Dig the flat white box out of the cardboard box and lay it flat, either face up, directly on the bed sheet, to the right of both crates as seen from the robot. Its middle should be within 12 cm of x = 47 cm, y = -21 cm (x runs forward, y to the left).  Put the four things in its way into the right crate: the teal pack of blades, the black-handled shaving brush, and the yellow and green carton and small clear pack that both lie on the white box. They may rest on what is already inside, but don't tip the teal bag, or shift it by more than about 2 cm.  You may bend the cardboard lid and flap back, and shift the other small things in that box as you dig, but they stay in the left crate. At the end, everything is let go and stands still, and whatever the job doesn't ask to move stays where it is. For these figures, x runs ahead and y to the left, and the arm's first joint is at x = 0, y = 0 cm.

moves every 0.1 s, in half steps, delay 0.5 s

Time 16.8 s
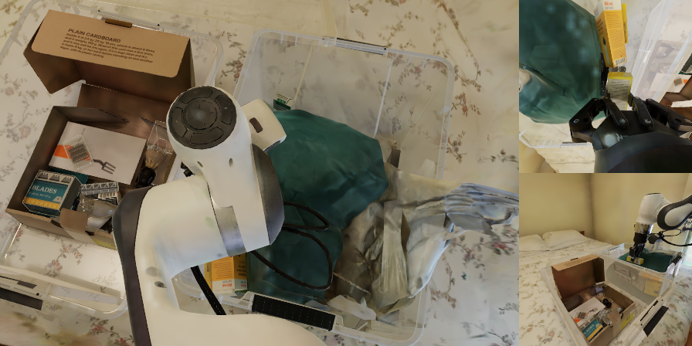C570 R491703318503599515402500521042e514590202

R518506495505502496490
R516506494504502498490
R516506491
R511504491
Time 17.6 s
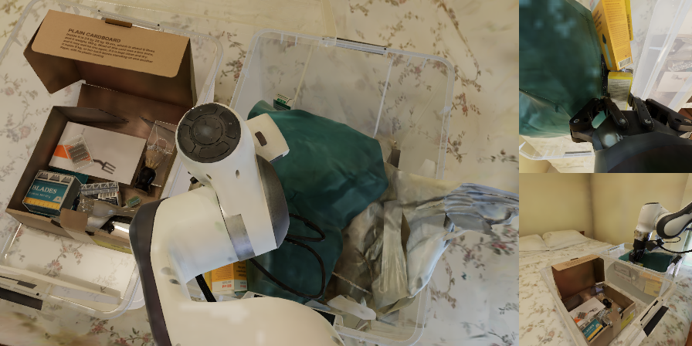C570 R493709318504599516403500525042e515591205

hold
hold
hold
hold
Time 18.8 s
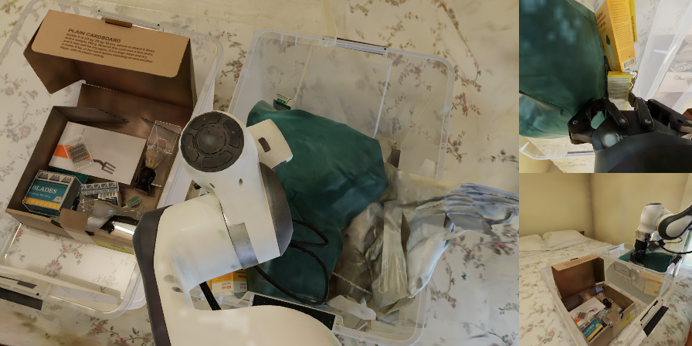C570 R493709317504598517403500525054e515590203

hold
R501474496
R500448493
R481404497502488501500
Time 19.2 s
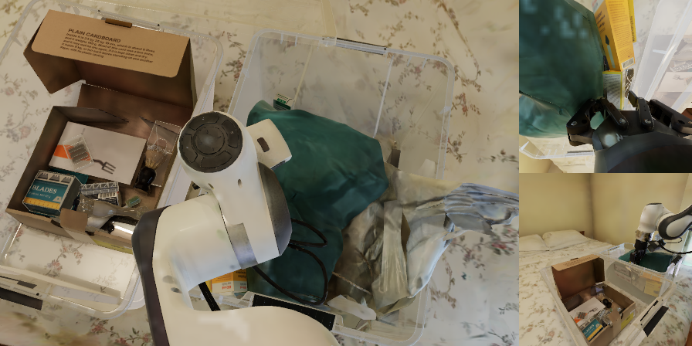C570 R493709317504598517403500525054e515590203

R457368503502476501500
R418360518504458501500
R385366532506448502500
R351406543503448502500
R331444551501452503500
R320482560499458504500
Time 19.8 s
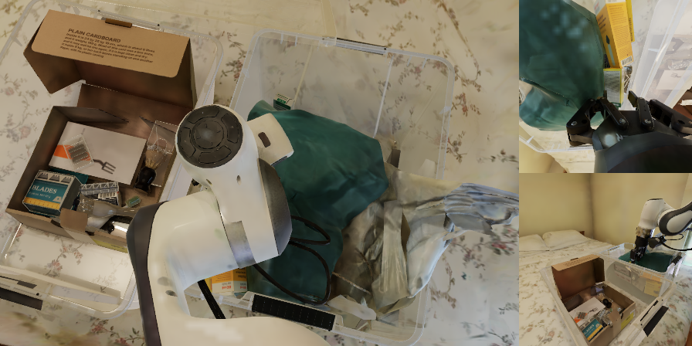C570 R493699318504598518403500523054e513589199

R317506573498462503500
R318524578497466505505
R316534581497468505505
R319556581497468505500
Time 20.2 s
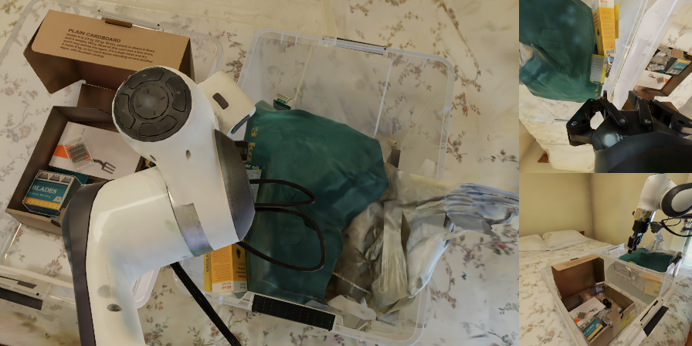C570 R475680322501597524400501500054e511589197

R321574578498468503500
R337604571498474503500
R350628566496478502500
R373654560498482503500
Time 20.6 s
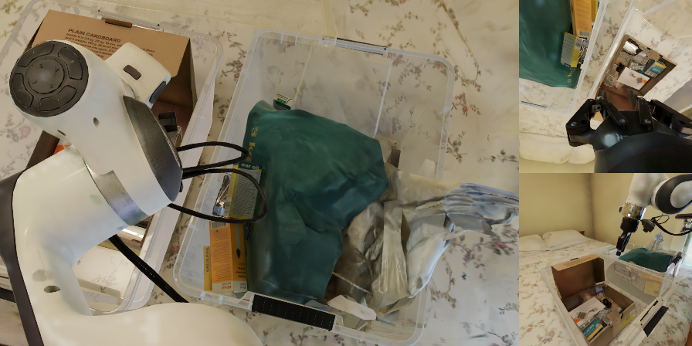C570 R450680329497596526402502481059e509594210

R388668555498484503500
R403676551501486503500
R411674547502488504500
R420656540503488502500
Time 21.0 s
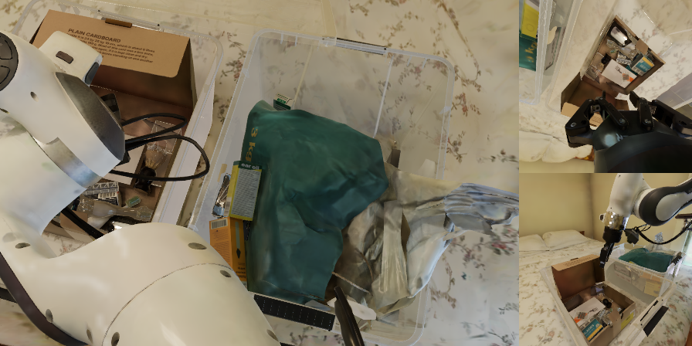C570 R428691337492596525406501467059e505604227

R429638534503490502500
R440606529504492501500
R447582525504492501500
R459552521504494501500
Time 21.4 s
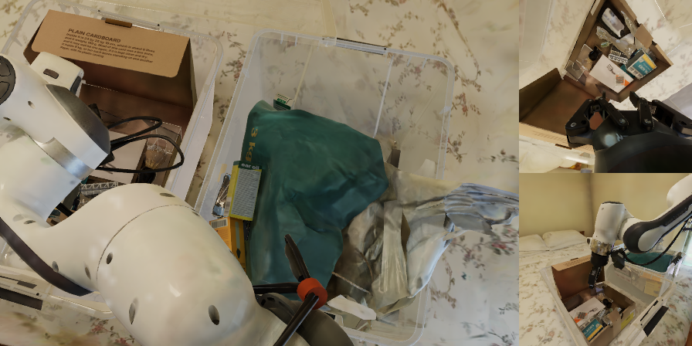C570 R416715343490597523408500460059e498618240

R467530517504496501500
R475518512
R479512510
R481514507
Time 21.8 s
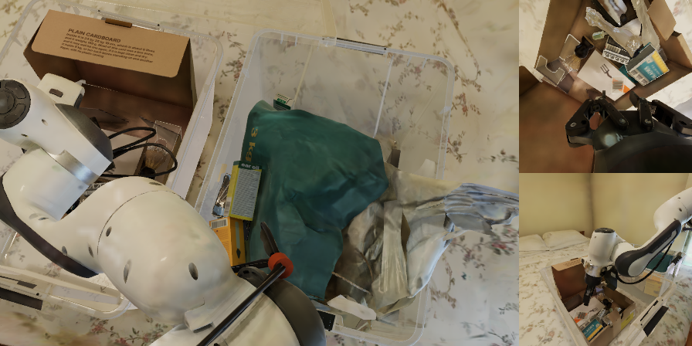C570 R409732345489597523410500457059e493630247

R481516504
R482516502
R487512501
R495506504
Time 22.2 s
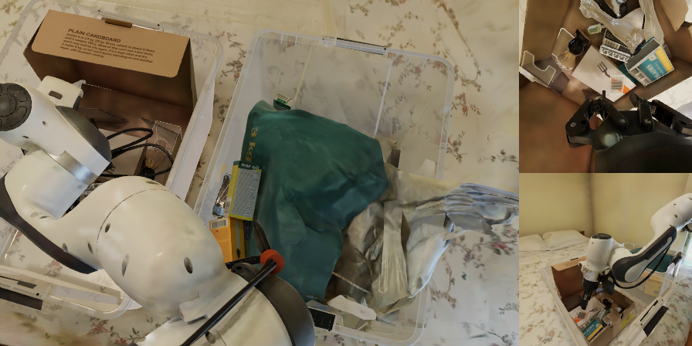C570 R407734347488596523410499457059e491634248

R502502504
R505498503
R504496501
R501498498
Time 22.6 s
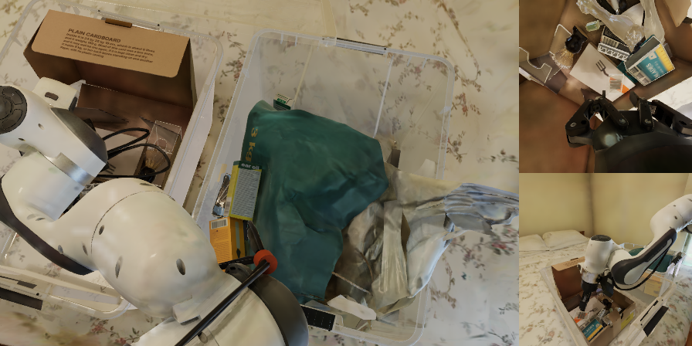C570 R405736347488596524410500456059e489635248

hold
R501500496
R501500496
R501500496
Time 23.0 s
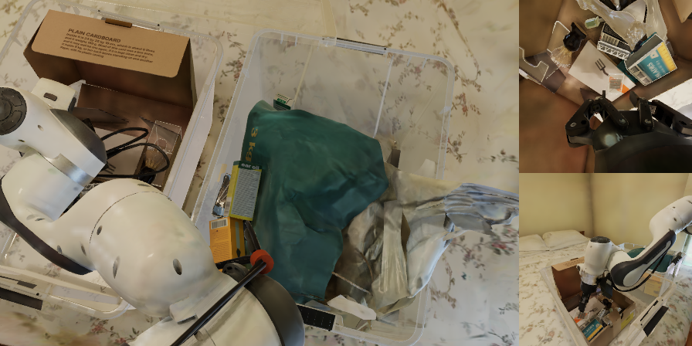C570 R405736348488596525411501455059e489636248

R501500496
R501500496
R501500496
R501500496
R501500496
R501500496
R501500496
R501500496
R501506498
R501510498
R499516502
R498520503
R497522505
R494524508
R494522513
R493522514
R493522517
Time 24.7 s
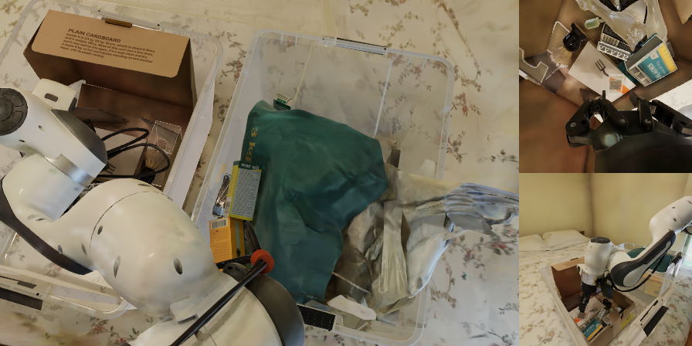C570 R405737347488596524411501455059e489636249

R493522522
R492522523
R492522523
R491522525
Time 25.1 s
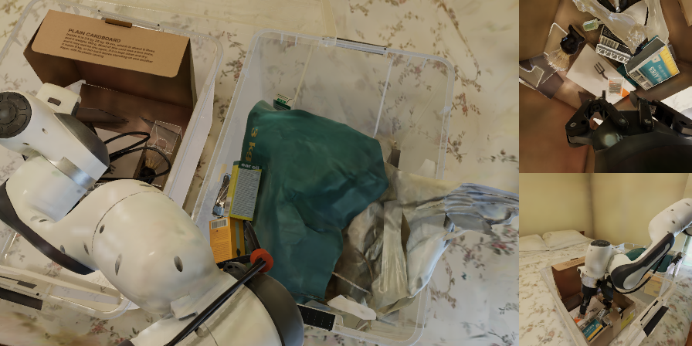C570 R405740346488597523411500455059e489638249

R491522525
R492516523
R489516524506502499500
R489518524
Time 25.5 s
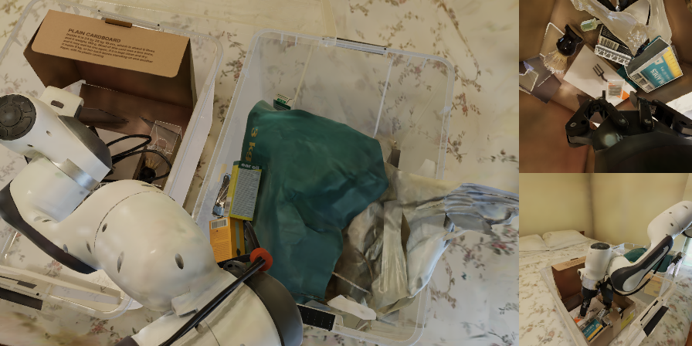C570 R405743346488597522411499455059e489640250

R489520524
R489522524
R489524524506502499500
R489524524507502497500
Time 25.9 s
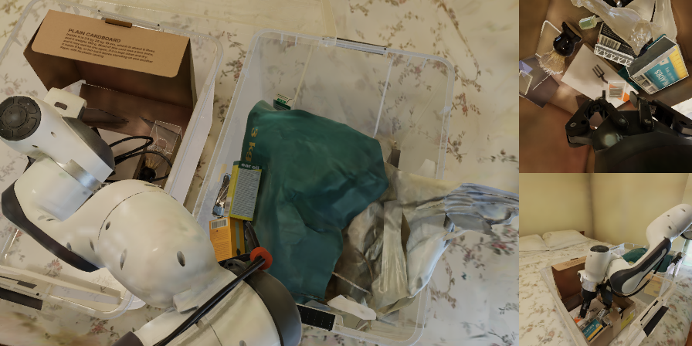C570 R405746347487597522410498456059e488642251

R489522524507502497500
R489522524507502497500
R488522526507502497500
R488522526507502497500
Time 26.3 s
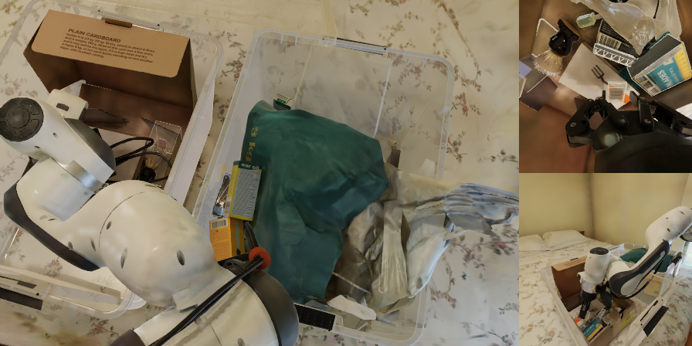C570 R404748347487597522410498456059e488644251

R489522527507502497500
R491522525506502499500
R491524525506502499500
R500500500500500500500
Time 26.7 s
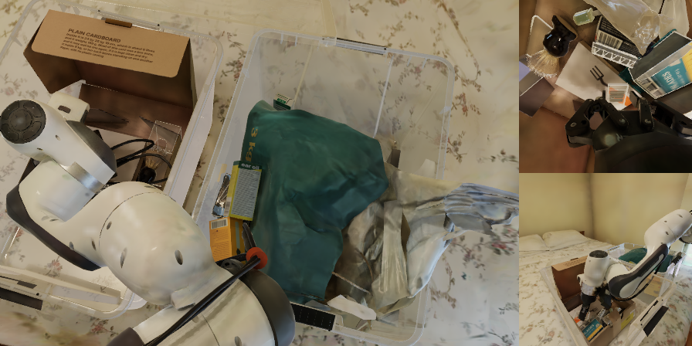C570 R404751348487597522410498456059e487646251

R500500500
hold
hold
R501500498500500500460
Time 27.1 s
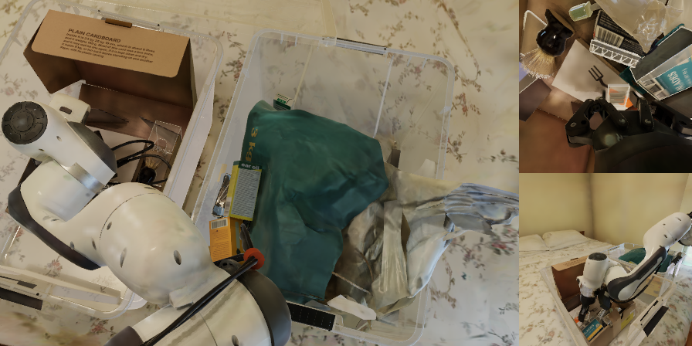C570 R403753349487597522410498457059e486649252

R501500498500500500460
R503502499500500500460
R506504499498500499460
R506504499498500499460
R506504499498500499460
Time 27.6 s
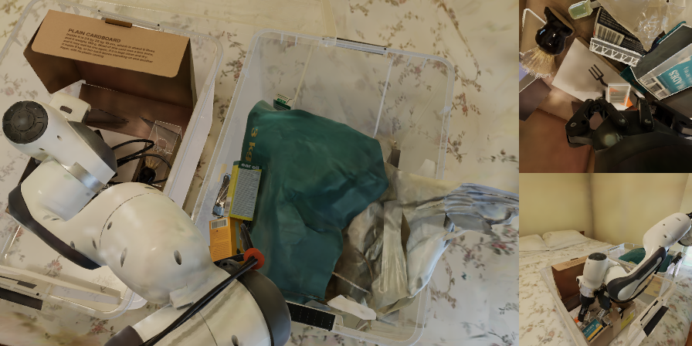C570 R403753349487597522410498457055e486649252

R506504499
R506504499
R506504499
R506504499
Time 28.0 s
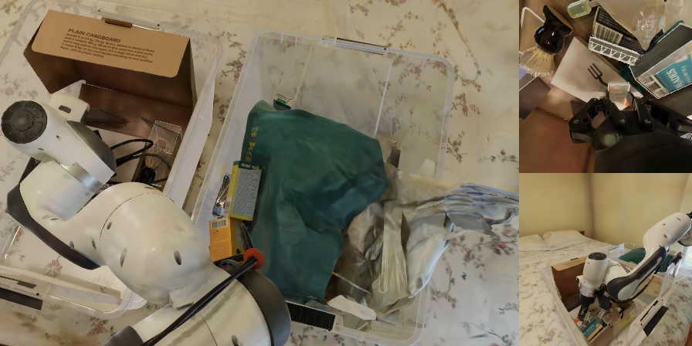C570 R403753349486596522410497456044e486649252

R504504498
R504504498
R504504498
R504504498
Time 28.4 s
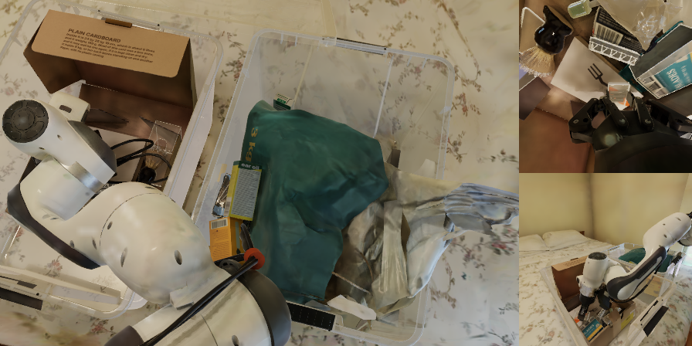C570 R403753349486597522410497456044e486647252

R504504498
R504504498
R504504498
R504504498
R507480493
R511456488
R519418482501502498490
R523380477501504498490
R533342472501508498490
R542320466498512499490
R550310461497516498490
R554310459497518498490
R553314456498518499490
R551320457498518499490
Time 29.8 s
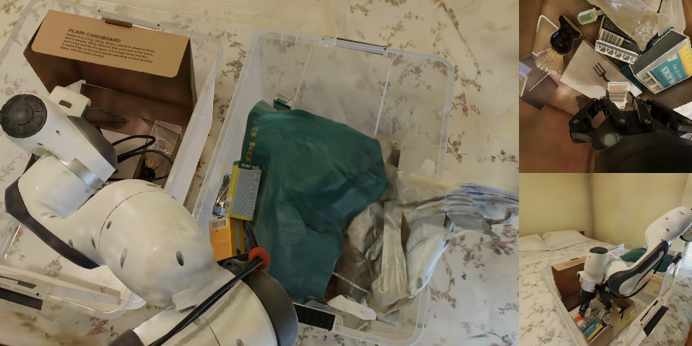C570 R406742349487596523410498457044e489640249

R562328455498518499490
R570334453500520500490
R593352447500524500490
R611370442500526500490
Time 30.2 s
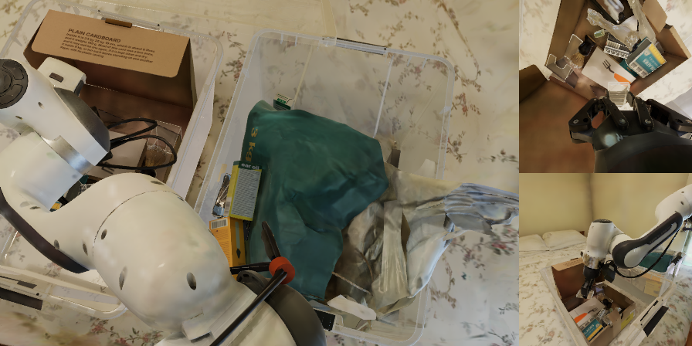C570 R414716347489597522407498464044e495623243

R632400432499528497490
R645426426499530497490
R653454422499532497490
R657474420499530497490
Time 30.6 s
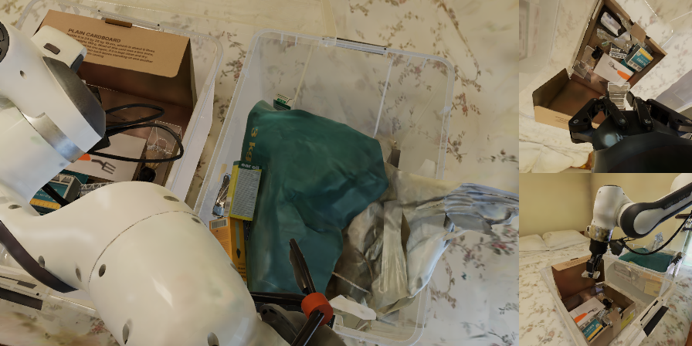C570 R425692343491597522404497473044e501609232

R659484421502530497490
R658488425505528496490
R656492429507526497490
R651494432507526497490
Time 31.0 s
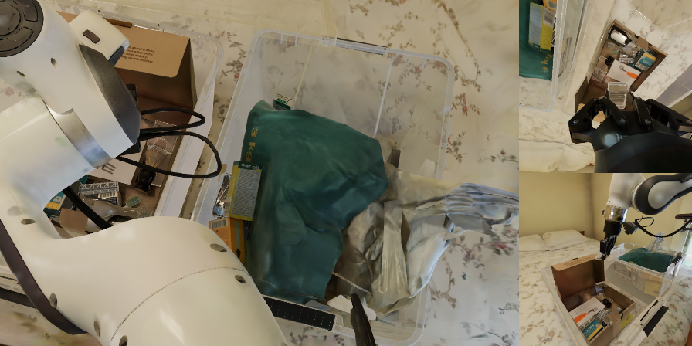C570 R446680336495598521401497487044e508598219

R628516441507524497490
R607536451507522497490
R568566466507518497490
R539588478507514497490
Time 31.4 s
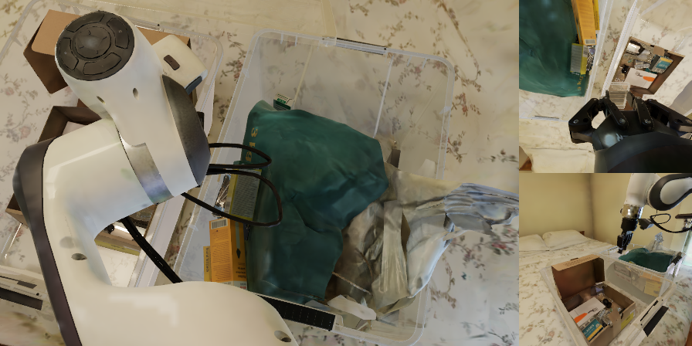C570 R472680326499598518400498504044e512591204

R516594491506512499490
R503592502507512497490
R497574512507510497490
R493556517507508497490
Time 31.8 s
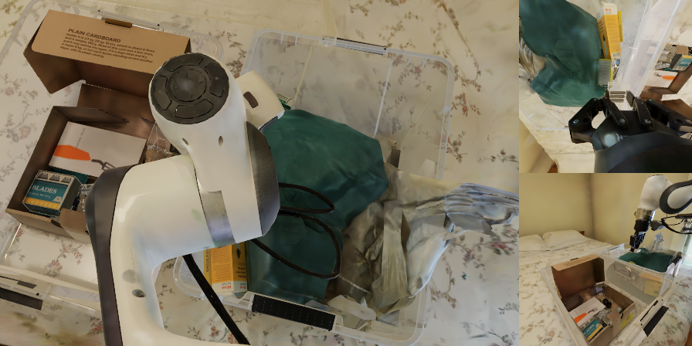C570 R493686318503598518401500517044e513588194

R490528522507504497490
R490510522507502497490
R489506519
R491506518
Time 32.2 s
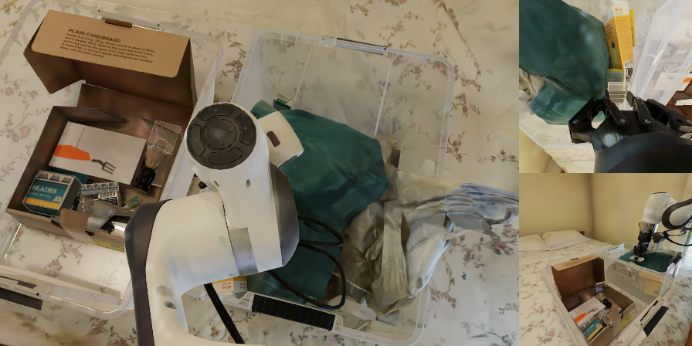C570 R497702314504598517403500523044e513588195

R491506518
R491506518
R489506517
R491504513
